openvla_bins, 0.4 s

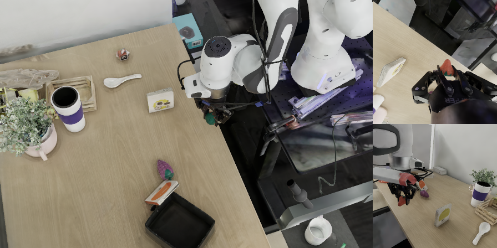R 83 -17 1459, 1 53 85, 79 51 -33, 41. Camera 1328, 0 -52 -85

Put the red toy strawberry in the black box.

114 154 96 128 128 128 4
